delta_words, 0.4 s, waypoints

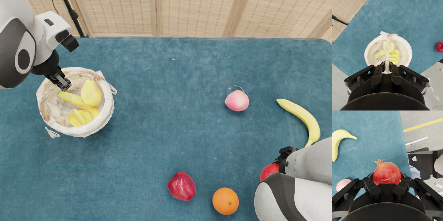R 302 693 68, 0 100 0, -28 0 -96, 76. L -274 595 304, 0 100 -1, 74 0 -67, 8. Camera 846, 1 93 36, 100 -1 0

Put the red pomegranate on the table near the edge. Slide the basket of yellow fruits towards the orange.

R left 167 up 11 near 13 tipaway 0 close 40 L right 82 up 3 near 5 ccw 10 close 7
